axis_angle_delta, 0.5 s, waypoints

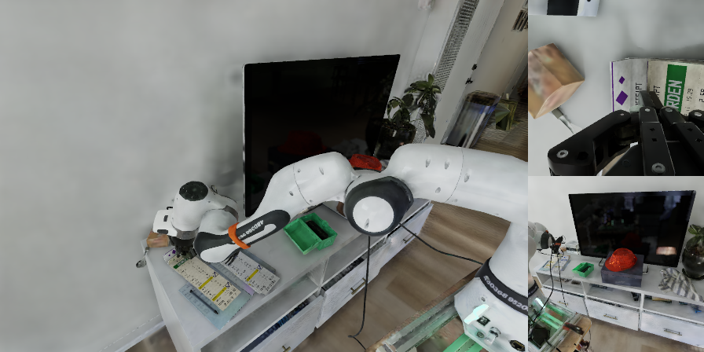R 591 -602 31, 15 -32 -94, -40 85 -35, 3. Camera 644 51 731, -42 -74 -53, -89 46 5

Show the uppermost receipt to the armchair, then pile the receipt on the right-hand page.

position: -0.2 0.0 -1.0; rotation: -0.95 -0.23 0.21 1.2; gripper: 1.8
